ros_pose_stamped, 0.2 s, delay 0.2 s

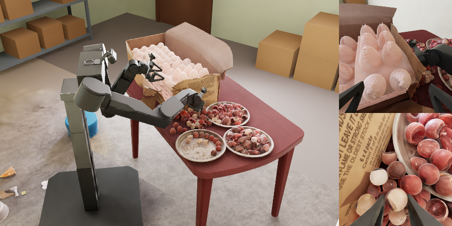R 572 155 54, 36 37 -86, 63 -77 -7, 34. L 360 240 264, 93 1 -37, 0 -100 -1, 99. Camera 172 -1542 1217, 11 82 -56, 99 -13 0
right_pose: {position: {x: 0.5725, y: 0.1554, z: 0.0537}, orientation: {x: -0.910, y: -0.316, z: -0.241, w: 0.120}}
right_gripper: {position: 0.0338}
left_pose: {position: {x: 0.3598, y: 0.2397, z: 0.2640}, orientation: {x: -0.828, y: 0.000, z: -0.560, w: 0.005}}
left_gripper: {position: 0.0993}

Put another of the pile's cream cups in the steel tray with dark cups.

right_pose: {position: {x: 0.5754, y: 0.1605, z: 0.0858}, orientation: {x: -0.908, y: -0.314, z: -0.248, w: 0.123}}
right_gripper: {position: 0.0290}
